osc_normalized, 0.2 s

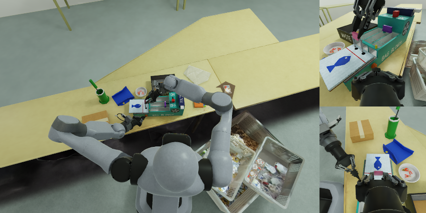R 527 191 129, -6 63 -78, 100 10 0, 30. L 441 189 34, 63 -53 -58, -64 -77 0, 0. Camera -95 41 1249, 46 3 -89, 6 -100 0

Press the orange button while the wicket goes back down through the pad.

[0.001, -0.004, -0.030, -0.011, 0.000, -0.001, 1.00, 0.000, 0.000, 0.000, 0.000, 0.000, 0.000, 1.00]
